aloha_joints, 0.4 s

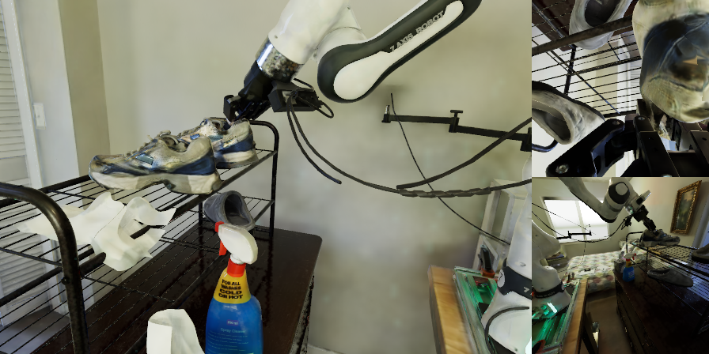R joints -28 -11 30 -132 -30 160 47, 632 15 435, 63 -21 -75, 32 95 0, 21. Camera 294 678 529, 34 -90 -27, -93 -37 4
[-0.487, -0.187, 0.522, -2.304, -0.520, 2.787, 0.827, 0.23]

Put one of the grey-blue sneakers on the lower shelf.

[-0.374, -0.380, 0.358, -2.460, -0.268, 2.741, 0.566, 0.00]
